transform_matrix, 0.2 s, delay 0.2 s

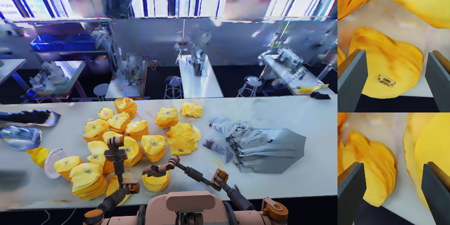R 377 232 130, 10 66 -74, -7 -74 -67, 42. L 443 427 222, -2 1 -100, 4 -100 -1, 43. Camera -68 76 1349, 67 -3 -74, -4 -100 0
right matrix: 0.993 -0.068 0.098 0.377 -0.116 -0.741 0.662 0.232 0.028 -0.669 -0.743 0.130; gripper: 0.042
left matrix: 0.999 0.039 -0.016 0.443 0.039 -0.999 0.007 0.427 -0.015 -0.008 -1.000 0.222; gripper: 0.043

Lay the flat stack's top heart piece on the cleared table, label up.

right matrix: 0.993 -0.066 0.099 0.377 -0.116 -0.740 0.663 0.231 0.030 -0.670 -0.742 0.138
left matrix: 0.999 0.038 -0.015 0.443 0.038 -0.999 0.008 0.427 -0.015 -0.009 -1.000 0.222; gripper: 0.042
